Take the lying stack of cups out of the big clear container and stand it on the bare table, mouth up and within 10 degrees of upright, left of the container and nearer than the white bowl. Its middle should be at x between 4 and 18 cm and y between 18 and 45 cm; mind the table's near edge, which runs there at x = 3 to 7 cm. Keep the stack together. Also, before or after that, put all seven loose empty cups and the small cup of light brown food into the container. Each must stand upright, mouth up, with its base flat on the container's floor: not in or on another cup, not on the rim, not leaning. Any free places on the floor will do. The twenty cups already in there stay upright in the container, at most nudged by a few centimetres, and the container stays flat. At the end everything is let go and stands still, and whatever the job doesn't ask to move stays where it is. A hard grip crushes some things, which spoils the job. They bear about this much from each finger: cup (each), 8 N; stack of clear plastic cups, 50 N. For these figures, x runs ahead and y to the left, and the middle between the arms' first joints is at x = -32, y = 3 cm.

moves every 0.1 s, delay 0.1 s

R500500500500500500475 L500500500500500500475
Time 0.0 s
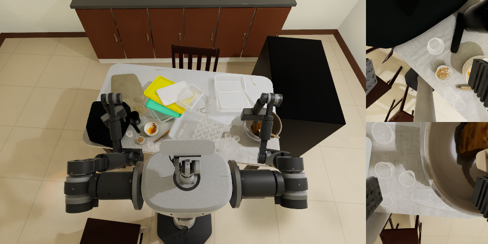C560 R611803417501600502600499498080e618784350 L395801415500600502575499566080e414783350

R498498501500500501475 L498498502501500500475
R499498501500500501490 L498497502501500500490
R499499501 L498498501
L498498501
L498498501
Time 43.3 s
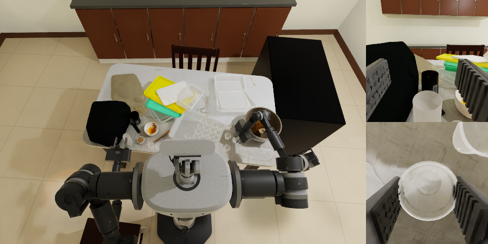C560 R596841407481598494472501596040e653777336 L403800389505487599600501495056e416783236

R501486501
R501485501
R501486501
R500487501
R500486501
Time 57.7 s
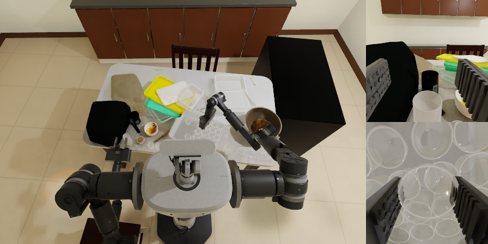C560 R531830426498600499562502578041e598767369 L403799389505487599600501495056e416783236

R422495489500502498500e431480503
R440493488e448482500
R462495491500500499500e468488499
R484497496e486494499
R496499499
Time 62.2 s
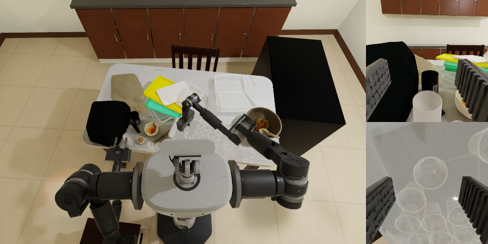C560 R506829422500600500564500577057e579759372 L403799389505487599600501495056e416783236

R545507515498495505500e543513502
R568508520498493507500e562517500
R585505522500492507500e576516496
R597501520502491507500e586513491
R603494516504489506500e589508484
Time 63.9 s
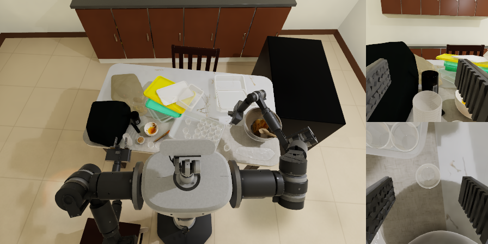C560 R586821434480598505527501596057e648762359 L403799389505487599600501495056e416783236

R499514500
R499514500
R500515499
R500515499
R500511499
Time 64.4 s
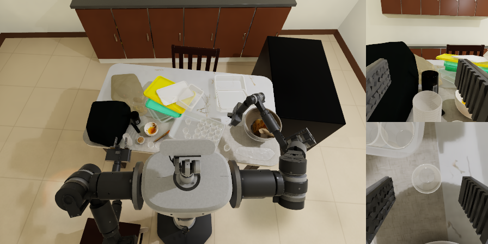C560 R587828434480598505528501596057e647765358 L403799389505487599600501495056e416783236

R499510499
R499512500
R499514499
R500515499
R500515499
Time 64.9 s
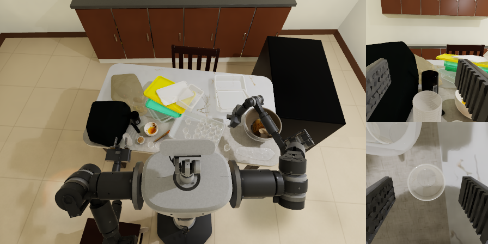C560 R586835434480598505528501596057e646767357 L403799389505487599600501495056e416783236

R499515499
R499510499
R500510499
R500512500
R500509499500500500488
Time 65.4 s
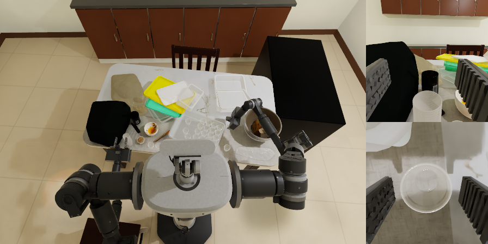C560 R586841434480598505528501596057e644768356 L403799389505487599600501495056e416783236

R499505499500500500488
R499503499500499500488
R500501500500499500491
hold
hold
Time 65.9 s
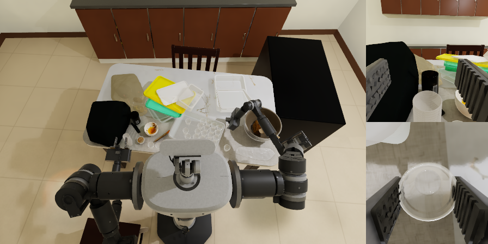C560 R586842434480598505527501596040e644769356 L403799389505487599600501495056e416783236

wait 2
R500494500
R500488500
R500486501
R500486501
R501485501
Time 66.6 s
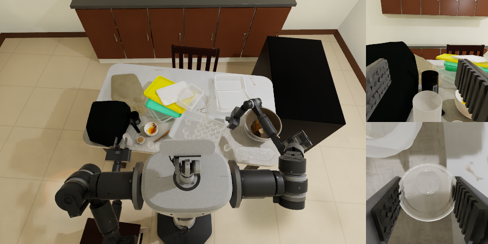C560 R585838434480598505526501596040e644768356 L403799389505487599600501495056e416783236

R501486501
R501487501
R500486501
R500485501
R501485501
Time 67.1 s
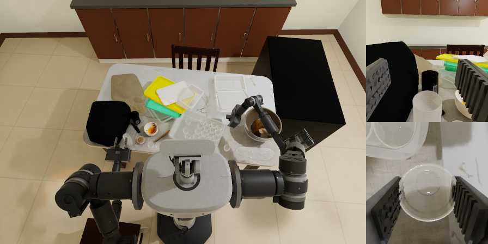C560 R585831434480598505526501597040e646765358 L403799389505487599600501495056e416783236

R501486501
R501487501
R500486501
R501485501
R500485501
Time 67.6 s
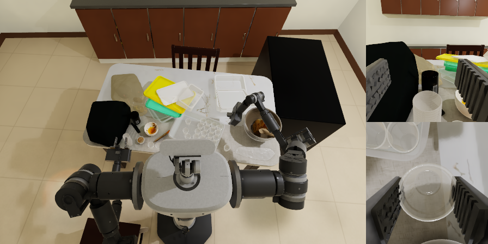C560 R585823434480598505526501597040e647763359 L403799389505487599600501495056e416783236

R500486501
R500485501
R501486501
R501492501
R501498501
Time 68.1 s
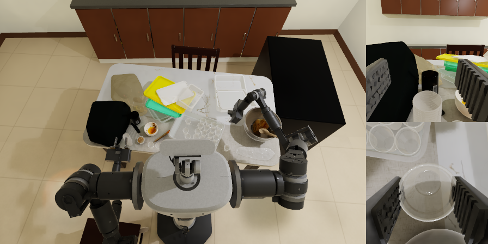C560 R585817434480598505526501597040e647761361 L403799389505487599600501495056e416783236

hold
hold
R493503502500502500500e494502503
R474509505499504501500e479506508
R447517509498507501500e459510515
R422522509497509502500e440512519
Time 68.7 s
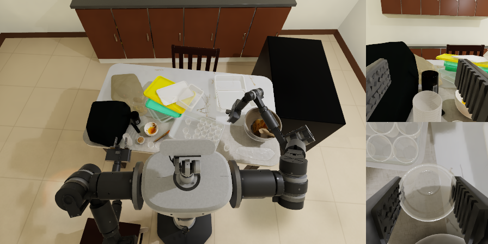C560 R577821436481598505534502594040e638763363 L403799389505487599600501495056e416783236

R401521504497509502500e425511520
R387518498498508501500e415507518
R379512491499507501500e409500513
R380506484500506500500e410494508
R390499479501504500500e417489502
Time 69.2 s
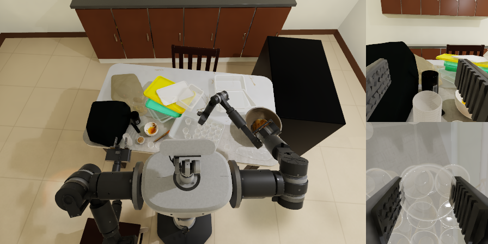C560 R523831435482598506551504586040e601765370 L403799389505487599600501495056e416783236

R406493477502503500500e430487498
R428491480503501500500e446487496
R455492486e468491497
R481496493e486496498
R496499499
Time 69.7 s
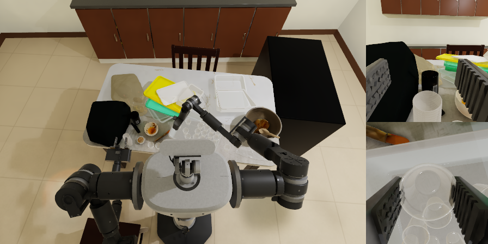C560 R492828427482598510553501585040e575761369 L403799389505487599600501495056e416783236

hold
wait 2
R500506500
R500512500
R500514499
R500515499
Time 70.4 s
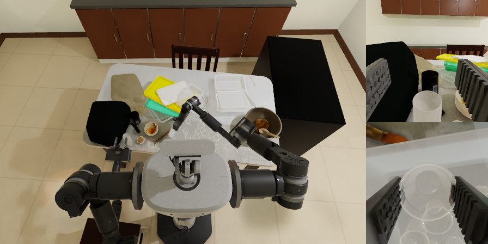C560 R492832427483598511553500585040e574761369 L403799389505487599600501495056e416783236

R499510499
R499510499
R499512500
R500514499
R500514499e499497502
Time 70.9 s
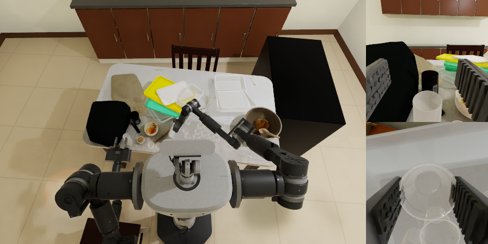C560 R492839427483598511553500585040e573762368 L403799389505487599600501495056e416783236

R500510499e500496503
R501506501
R500505500
R500504500
R500503500
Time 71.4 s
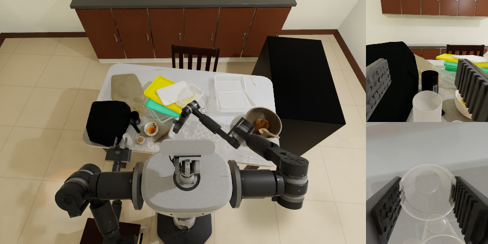C560 R492842428483598511553500585040e573761368 L403799389505487599600501495056e416783236

R500502499500501500509
R500501499500501500509
hold
hold
hold
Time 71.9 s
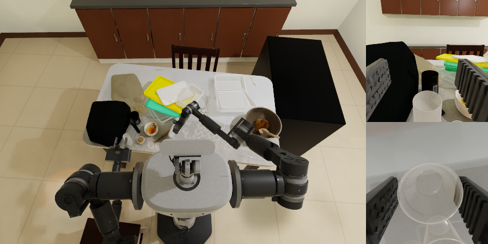C560 R492843427483598510554501584048e573762368 L403799389505487599600501495056e416783236

hold
R500494500
R500488500
R500486501
R500486501
R500489501
R500489501500500500508e503493507
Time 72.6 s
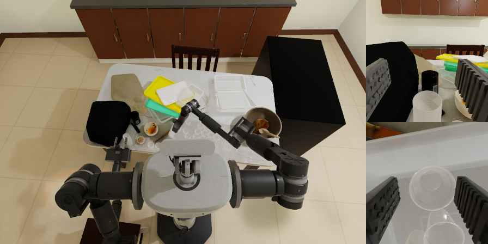C560 R491836427482598511554500584048e574761369 L403799389505487599600501495056e416783236

R500487501500500500508e504492507
R501487503
R501494502
hold
hold
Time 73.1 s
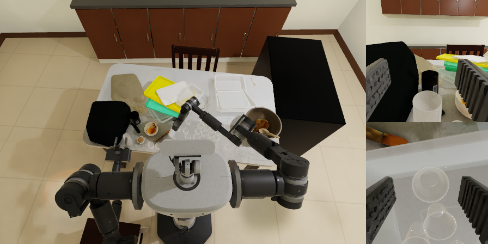C560 R491832427482598511554501584056e577759371 L403799389505487599600501495056e416783236

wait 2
R504500501501499500500e504500501
R517500506502495500500e518502504
R536500511503491499500e535504506
R553501513504487499500e553505507
R567501509505483498500e569504506
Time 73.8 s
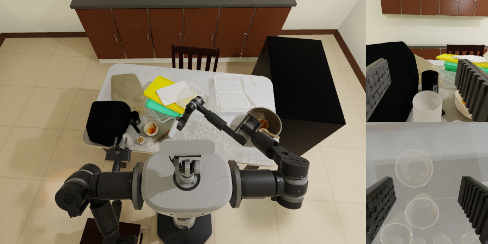C560 R503832430480597512541498591056e591760373 L403799389505487599600501495056e416783236

R580501501505480497500e581501502
R586501489504477497500e589495497
R589500475502475497500e593489490
R591499462500475496500e592483484
R587497451499476496500e587477478
